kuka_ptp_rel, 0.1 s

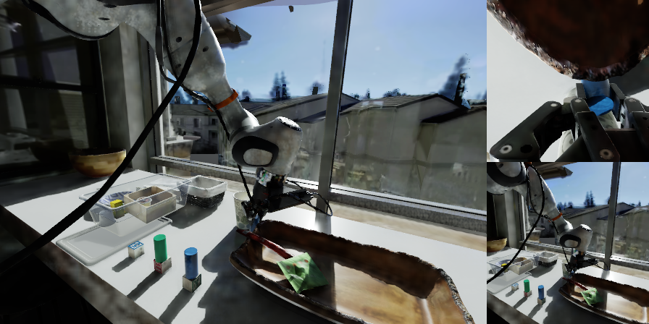R joints -10 41 -7 -99 41 139 -110, 662 -128 51, 17 33 -93, -88 47 1, 30. Camera 89 -414 389, 84 49 -22, 51 -86 2

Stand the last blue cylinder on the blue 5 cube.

PTP_REL {A1 0.25, A2 -2.09, A3 -0.41, A4 -1.51, A5 -0.40, A6 -0.56, A7 0.31}
GRIP(0.1)
